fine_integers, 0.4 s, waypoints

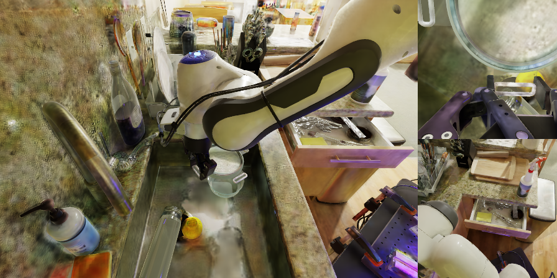R 575 410 178, 0 0 -100, -100 1 0, 50. Camera 255 618 665, 58 -44 -68, -59 -81 3
57521,40994,17758,-22034,22356,-17,5004

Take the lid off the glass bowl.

59134,35351,20745,-22009,22391,32,1025
